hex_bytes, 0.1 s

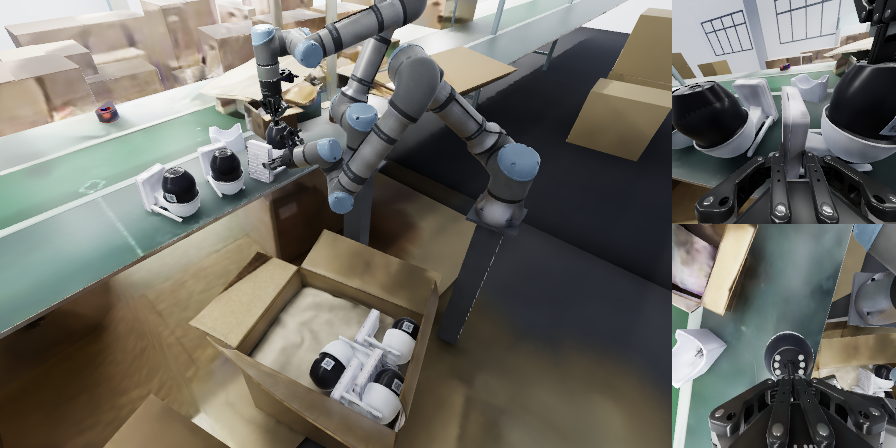R -228 574 1233, 2 100 3, 86 0 -51, 0. L -257 682 1113, -79 44 44, 53 13 84, 25. Camera 756, 0 66 75, 100 0 0

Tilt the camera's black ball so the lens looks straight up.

800800800800800800FE8800800800800800800FFA
